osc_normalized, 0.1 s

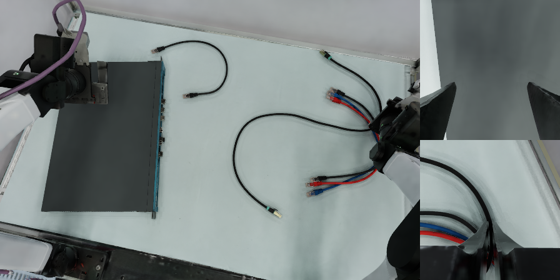R 544 -458 36, 82 -29 -50, -34 -94 0, 7. L 414 351 121, 53 25 -81, 21 -96 -16, 88. Camera 155 -39 752, 29 7 -95, 20 -98 -1

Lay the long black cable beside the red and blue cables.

[0.001, -0.002, 0.005, 0.000, 0.000, 0.000, 1.00, 0.002, 0.000, 0.004, 0.000, 0.000, 0.000, -1.00]
